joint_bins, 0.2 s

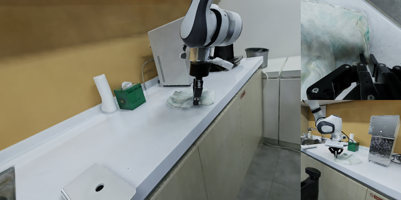R joints -31 12 23 -141 21 160 -61, 521 -54 26, 20 16 -97, -54 84 2, 9. Camera 191 450 281, 73 -60 -32, -68 -69 -26

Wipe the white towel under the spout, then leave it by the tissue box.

146 138 122 142 108 127 158 0
